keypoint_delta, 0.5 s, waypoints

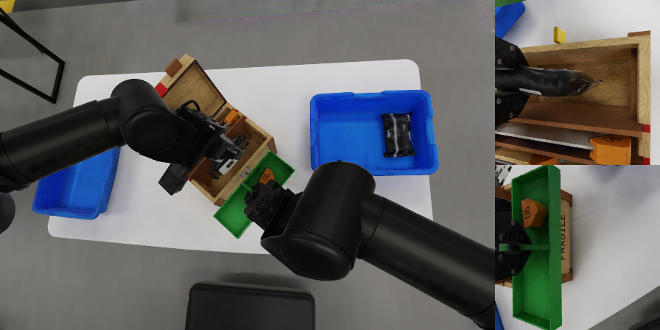R -93 630 93, -34 89 30, -66 0 -75, 6. L -152 688 221, 17 97 20, -74 -1 67, 23. Camera 855, -17 96 24, 99 17 0

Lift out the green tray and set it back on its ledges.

R501500500496500496503500505 L501516499518501484483501514
